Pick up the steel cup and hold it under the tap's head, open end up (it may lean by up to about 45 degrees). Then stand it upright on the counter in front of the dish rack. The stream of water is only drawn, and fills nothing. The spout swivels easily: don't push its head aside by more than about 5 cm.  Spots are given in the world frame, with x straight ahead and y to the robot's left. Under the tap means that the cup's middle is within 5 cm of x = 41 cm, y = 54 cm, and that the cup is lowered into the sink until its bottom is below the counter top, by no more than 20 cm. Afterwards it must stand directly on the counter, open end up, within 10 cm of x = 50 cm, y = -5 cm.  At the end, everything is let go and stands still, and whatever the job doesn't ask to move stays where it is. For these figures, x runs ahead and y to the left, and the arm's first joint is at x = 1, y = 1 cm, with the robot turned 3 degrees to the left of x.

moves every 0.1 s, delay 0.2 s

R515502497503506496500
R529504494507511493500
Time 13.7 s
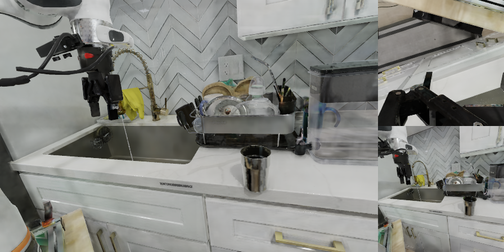C519 R443533365491599488422501563088e360466294

R529505492506511493500
R535506487507513492500
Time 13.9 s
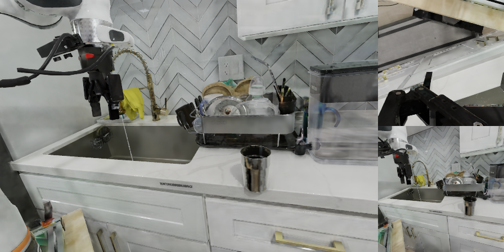C519 R445533366493599490424501565088e360466294

R539506486508515490500
R534505487507513490500
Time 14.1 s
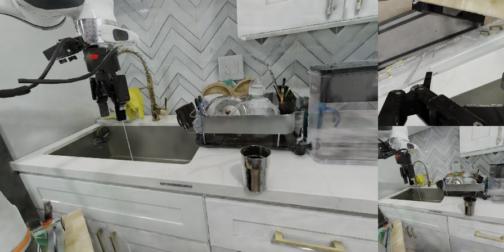C519 R450534365495600494427501569088e359466295

R535506486507514489500
R538506486507514488500
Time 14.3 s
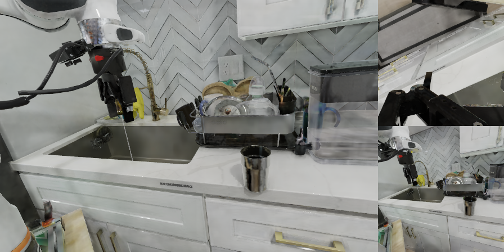C519 R456535364499600498432501574088e358466295

R535505487506513489500
R537506485506513488500
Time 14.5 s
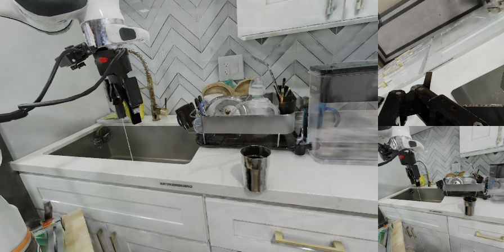C519 R461536363504600502437501578088e358466296

R540507485507513487500
R538507486506512488500
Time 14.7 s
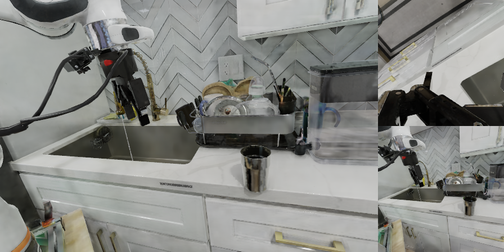C519 R467537362510599505442502582088e357466297

R540509485506512487500
R543509486506512487500
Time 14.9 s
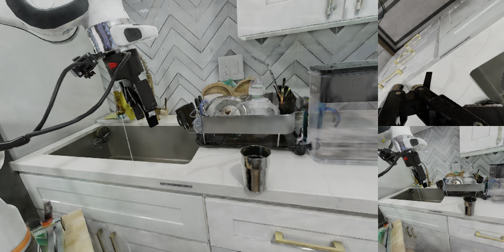C519 R473538360517598508447502585088e356466298

R542510487505511488500
R544512487505511488500
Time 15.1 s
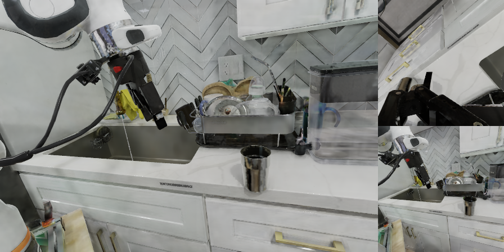C519 R479538359524596511452502588088e356466299

R546513487505511487500
R546513487505510487500
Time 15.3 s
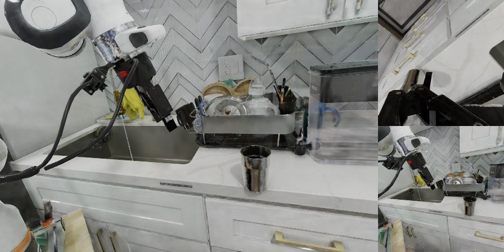C519 R486539358531594513457502590088e356465300

R546515487504510487500
R547516487504509487500
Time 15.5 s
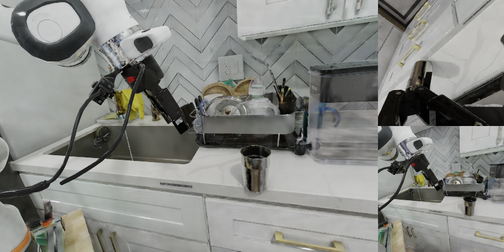C519 R492541356539591515462501592088e358464302

R545516489504509488500
R534514491503507491500
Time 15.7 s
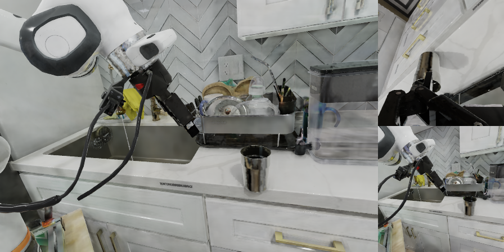C519 R499542355546588516466501594088e361462305

R529514493502505493500
R525512495502504493500
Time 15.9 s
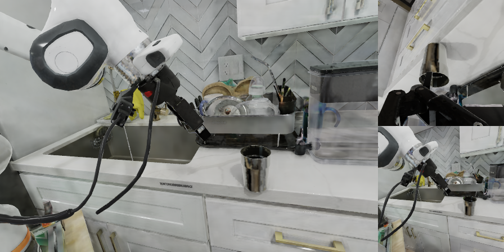C519 R505544354552584516470501595088e365460308

R523511495502504493500
R520511495501504494500
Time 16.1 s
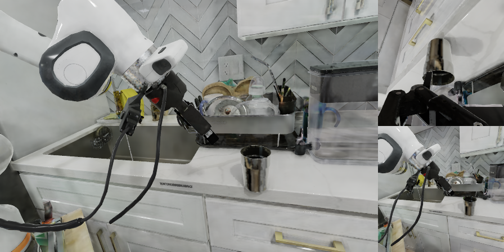C519 R509546353555582516472500596088e369458310

R517510495501503495500
R514509496500503496500
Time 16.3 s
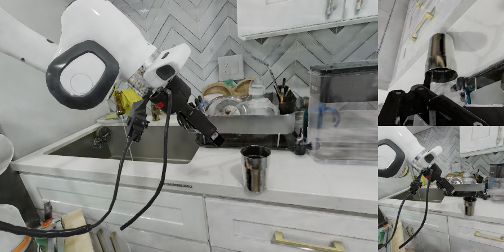C519 R512548353559579516473500596088e373457312

R512507497500502497500
R511507498500502497500
